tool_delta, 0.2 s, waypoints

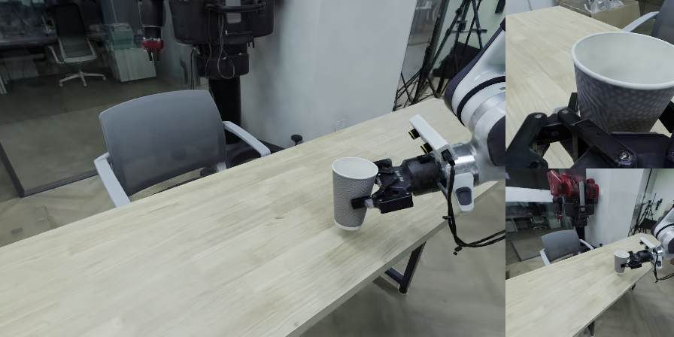R 192 359 505, -93 34 11, 11 0 99, 78. Camera 471, -1 51 86, 100 2 0

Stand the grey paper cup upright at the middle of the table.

R501493500501499500500
